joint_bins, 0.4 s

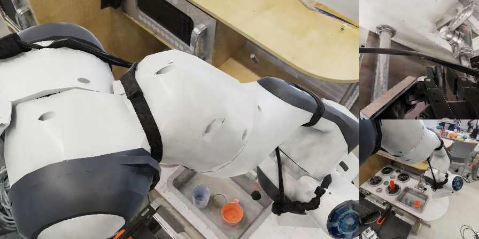R joints -26 60 0 -82 69 135 -125, 706 -221 130, 48 49 -73, -70 71 1, 25. Camera 238 -348 898, 37 41 -83, 74 -67 0

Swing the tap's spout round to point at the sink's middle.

142 106 132 89 156 165 125 102
